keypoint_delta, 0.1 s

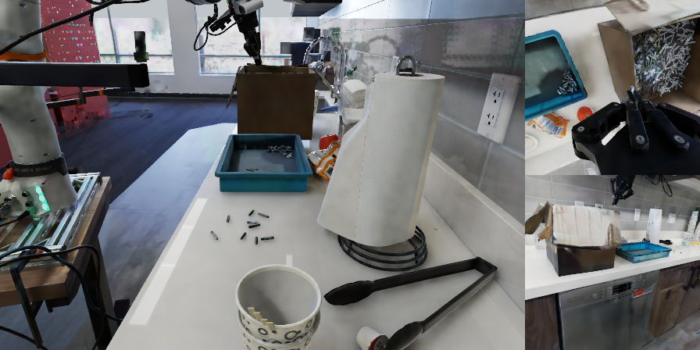R -15 80 1214, 27 93 24, 24 -31 92, 5. Camera 380, 0 39 92, 100 0 0

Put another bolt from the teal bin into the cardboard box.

R503481546507498504506500494
